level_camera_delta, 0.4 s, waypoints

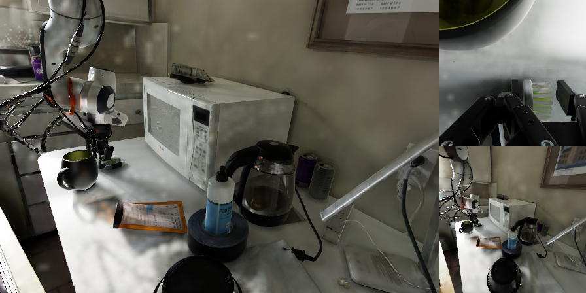R -421 449 846, -14 99 -1, -82 -11 56, 47. Camera 473, 3 38 93, 100 -8 0

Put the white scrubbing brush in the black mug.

R501499498500500500499
